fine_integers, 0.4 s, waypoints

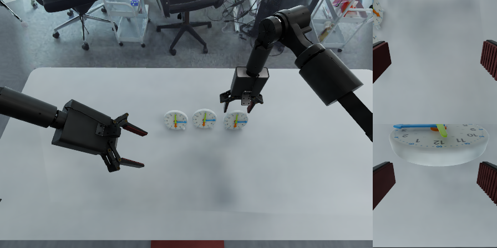R 615 -178 67, -1 -1 -100, 3 100 -1, 83. L 401 139 205, 0 -63 -77, -100 0 0, 85. Camera 208 24 740, 46 -1 -89, 0 -100 1
61517,-17817,6722,-443,-31345,232,8349,40132,13871,20517,18193,-18269,6482,8520

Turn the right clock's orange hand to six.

60800,-20032,13786,-404,-31393,107,8546,40110,13866,20499,18210,-18249,6466,8556
